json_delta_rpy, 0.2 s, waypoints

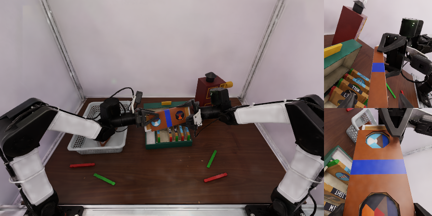R 350 -77 183, 19 94 -29, 47 17 87, 79. L 333 43 203, 30 -95 -6, -82 -29 50, 54. Camera -176 10 659, 77 0 -63, 0 -100 0

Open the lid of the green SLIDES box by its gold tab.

{"right": {"position": {"x": 0.1, "y": 0.0, "z": 0.2}, "grip": 0.40}, "left": {"position": {"x": 1.2, "y": 0.2, "z": 4.1}, "rotation": {"roll": -0.7, "pitch": -0.7, "yaw": 0.3}}}
